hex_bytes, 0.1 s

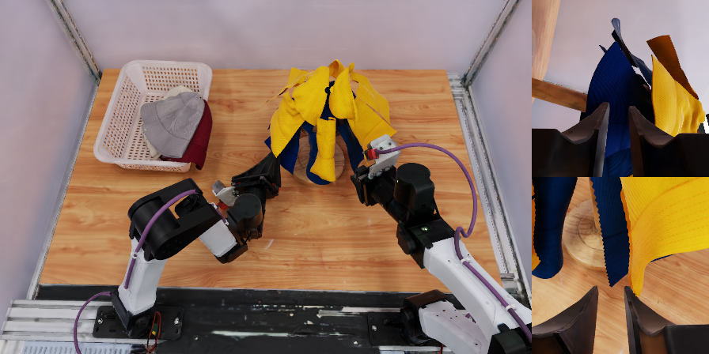R 194 808 464, -40 34 85, 89 -8 45, 25. L -5 832 526, 11 0 99, -44 -90 5, 19. Camera 962, -2 87 50, 100 2 0

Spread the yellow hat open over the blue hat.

7197DC7DC817728834B418A97337EF87D85A8C2C51
